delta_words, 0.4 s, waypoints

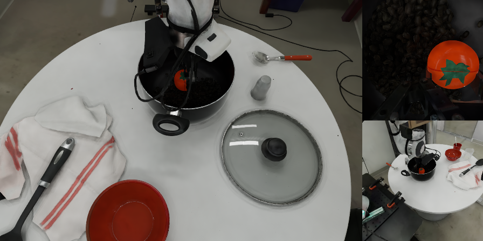R 24 527 401, 2 100 3, -3 -3 100, 52. Camera 560, 0 89 46, 100 0 0

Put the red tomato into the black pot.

R left 3 near 13 tipnear 2 tipleft 2 close 40
